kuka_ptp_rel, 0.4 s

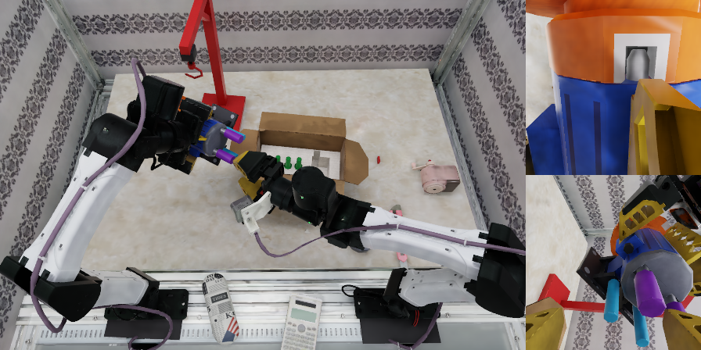R joints 62 71 48 15 6 -84, 214 59 292, 56 82 -15, 15 9 99, 63. L joints -25 76 93 -68 1 -90, 284 148 319, 56 -30 -77, 68 -37 63, 86. Camera -169 3 956, 49 2 -87, 0 -100 -2

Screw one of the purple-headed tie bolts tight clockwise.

R: PTP_REL {A1 -0.05, A2 2.42, A3 1.48, A4 0.98, A5 -0.05, A6 -0.03}
R: GRIP(61.9)
L: PTP_REL {A1 0.00, A2 0.00, A3 0.00, A4 0.00, A5 0.00, A6 0.05}
L: GRIP(45.7)
